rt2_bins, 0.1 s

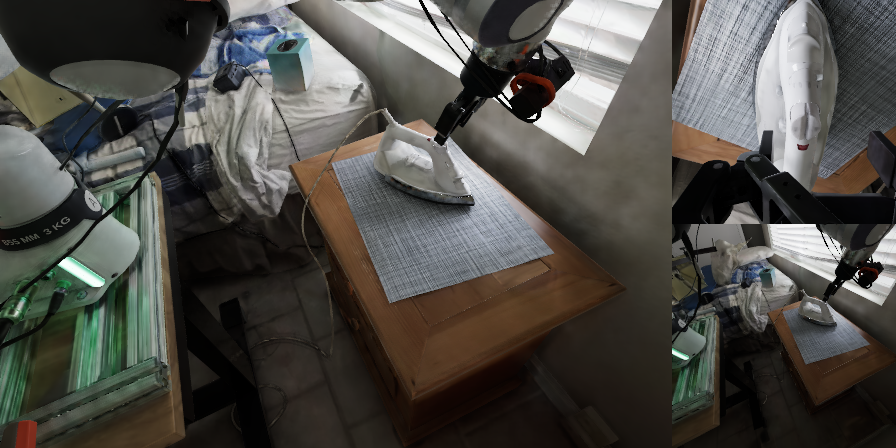R 671 -44 170, -14 33 -93, -93 -38 1, 70. Camera 281 -499 561, 18 65 -73, 91 -40 -13

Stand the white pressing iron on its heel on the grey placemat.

0 128 128 128 128 128 128 51
